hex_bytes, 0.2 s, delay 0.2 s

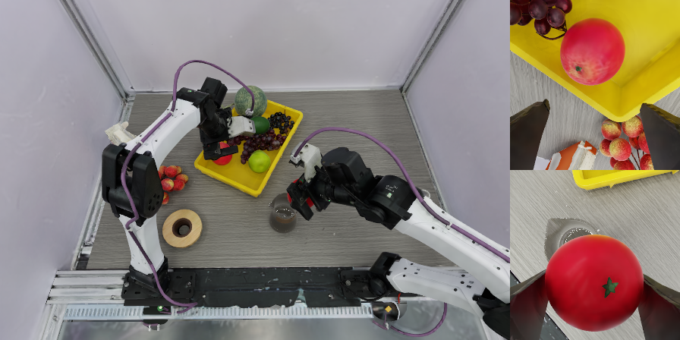R 106 655 307, -56 68 47, 64 -1 77, 76. L -145 724 515, 21 95 22, 17 19 -97, 84. Camera 853, -2 87 50, 100 3 0

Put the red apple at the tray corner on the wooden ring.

8008008008007F680093C7D57FE9547F87FB7FF00F
